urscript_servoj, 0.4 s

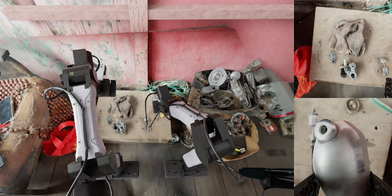R joints 21 86 46 -19 3 11, 331 -56 91, 49 12 -86, 17 -99 -4, 53. L joints 12 78 98 -84 6 10, 277 214 328, 44 -1 -90, 0 -100 1, 93. Camera -103 36 872, 53 -2 -85, -3 -100 1
servoj([0.3669, 1.5062, 0.7969, -0.3264, 0.0581, 0.1848]) # right
rq_move(110) # right
servoj([0.2116, 1.3619, 1.7088, -1.4712, 0.1098, 0.1827]) # left
rq_move(3) # left

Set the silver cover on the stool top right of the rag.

servoj([0.4452, 1.7310, 0.9530, -0.1874, 0.0789, 0.2583]) # right
rq_move(221) # right
rq_move(0) # left
